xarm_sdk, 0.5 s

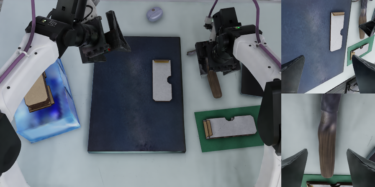R 432 -226 42, 27 4 -96, 16 -99 0, 70. L 421 85 177, 41 -51 -76, 3 -82 57, 84. Camera -4 2 880, 39 1 -92, 2 -100 0
right.set_servo_cartesian([432.3, -226.1, 41.6, 180.0, -15.8, 9.1])
right.set_gripper_position(695)
left.set_servo_cartesian([420.9, 84.8, 176.9, 143.1, -18.8, 15.9])
left.set_gripper_position(835)

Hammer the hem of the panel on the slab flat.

right.set_servo_cartesian([441.2, -224.7, 24.6, 179.7, -18.4, 9.3])
right.set_gripper_position(696)
left.set_servo_cartesian([420.7, 84.7, 176.8, 143.1, -18.8, 15.8])
left.set_gripper_position(834)
